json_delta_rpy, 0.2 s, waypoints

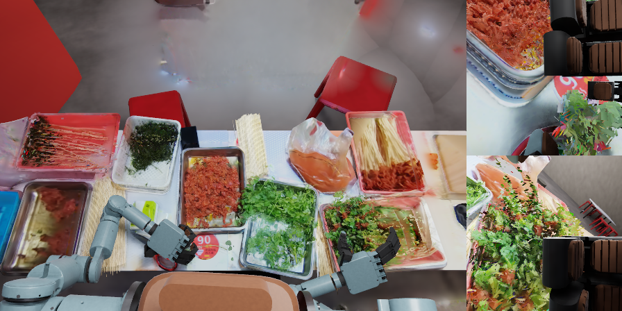R 273 -417 229, 78 -1 -63, -2 100 -3, 124, tips -77 -50 122, -115 -189 105, -91 -202 100, -14 -82 62, 6 -92 53. L 258 171 37, 44 -14 -88, -23 -97 4, 51, tips -72 74 108, -82 138 115, -56 143 112, -12 82 61, 8 92 54. Camera 16 -19 1273, 45 1 -89, 5 -100 1

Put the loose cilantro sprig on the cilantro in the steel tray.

{"right": {"grip": 0.87, "thumb": {"thumb_x": 0.2, "thumb_y": -0.4, "thumb_z": -0.2}, "index": {"index_x": 0.1, "index_y": 0.1, "index_z": 0.1}, "middle": {"middle_x": 0.3, "middle_y": 0.5, "middle_z": 0.3}}, "left": {"position": {"x": -7.4, "y": -0.7, "z": 36.1}, "rotation": {"roll": -0.7, "pitch": -0.4, "yaw": 0.2}, "grip": 0.33, "thumb": {"thumb_x": -0.4, "thumb_y": -0.2, "thumb_z": 0.3}, "index": {"index_x": 0.0, "index_y": -0.1, "index_z": 0.0}, "middle": {"middle_x": 0.0, "middle_y": 0.1, "middle_z": 0.0}, "ring": {"ring_x": 0.0, "ring_y": -0.1, "ring_z": -0.3}, "little": {"little_x": 0.0, "little_y": -0.3, "little_z": -0.8}}}
